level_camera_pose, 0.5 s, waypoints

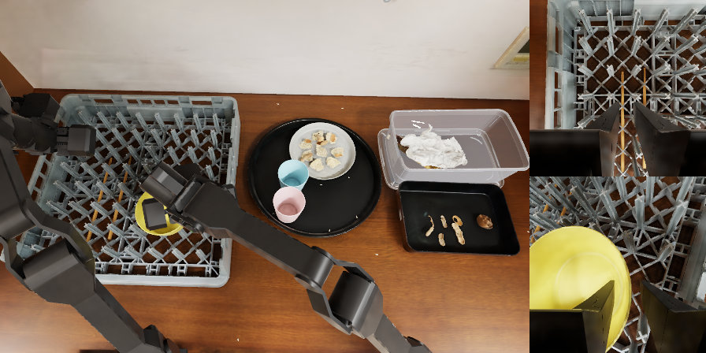R -175 677 265, -32 86 40, 93 22 29, 24. L -438 605 376, 0 92 38, 100 1 -3, 13. Camera 805, -1 90 44, 100 1 0
R456669316468586540593522529024 L390651344500592538600501497013

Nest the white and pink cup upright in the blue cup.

R456660317466584542593523529079 L390651344500592538600502497013
